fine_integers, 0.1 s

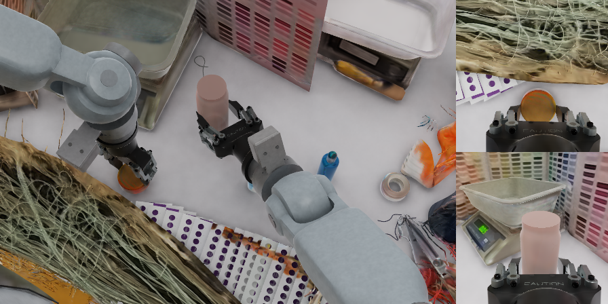R 532 83 65, 45 79 -42, 87 -49 0, 55. L 367 147 18, 0 0 -100, 0 100 0, 56. Camera 110 -203 952, 37 22 -90, 51 -86 0
53229,8277,6476,-19631,-11457,-12532,5501,36662,14665,1792,19,31400,-61,5567

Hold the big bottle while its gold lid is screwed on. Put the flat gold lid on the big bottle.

53237,8080,6294,-19642,-11447,-12538,4132,36603,14707,1799,24,31406,45,4276
